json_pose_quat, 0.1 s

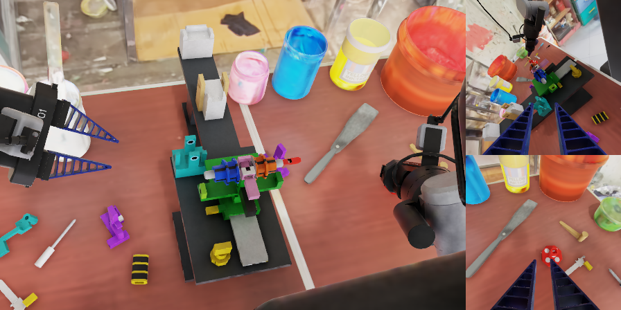R 364 -356 134, 67 -41 -62, -43 -89 13, 22. L 372 196 342, -20 -89 -42, -72 42 -55, 33. Camera 38 198 856, 49 -26 -83, -28 -95 14
{"right": {"position": [0.364, -0.356, 0.134], "rotation": [0.153, 0.883, -0.176, 0.408], "gripper": 0.022}, "left": {"position": [0.372, 0.196, 0.342], "rotation": [0.290, 0.289, -0.791, 0.454], "gripper": 0.033}}

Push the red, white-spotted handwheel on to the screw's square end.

{"right": {"position": [0.352, -0.378, 0.072], "rotation": [0.129, 0.830, -0.175, 0.514]}, "left": {"position": [0.372, 0.197, 0.342], "rotation": [0.290, 0.288, -0.792, 0.454], "gripper": 0.032}}
